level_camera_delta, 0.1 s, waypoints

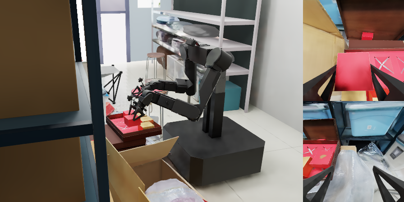R -128 718 2106, -86 39 -33, -35 2 94, 99. L -121 701 1629, -58 74 -34, -42 8 91, 80. Camera 829, 0 34 94, 100 0 0

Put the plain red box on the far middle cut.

R500500500500500500500 L510480520501500500497
